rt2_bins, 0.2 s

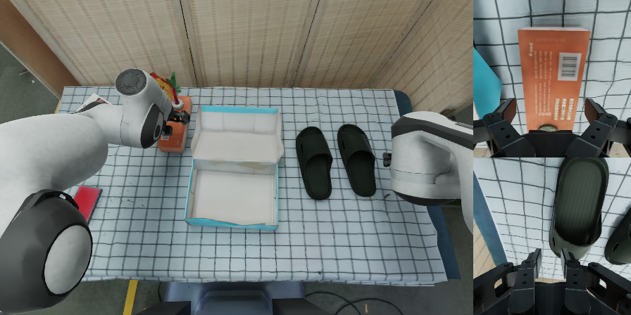R 511 -506 149, 51 -6 -86, -5 99 -9, 26. L 685 186 86, 25 -2 -97, 9 100 0, 85. Camera 230 -35 861, 38 0 -93, -2 -100 -1

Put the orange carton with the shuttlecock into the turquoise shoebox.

0 128 128 128 128 128 128 176 129 129 118 127 128 126 0
